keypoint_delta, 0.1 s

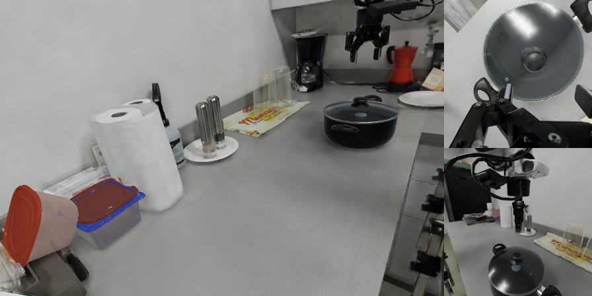R 465 183 909, 1 100 0, -99 1 -17, 79. Camera 469, -6 44 90, 99 13 0

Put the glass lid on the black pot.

done
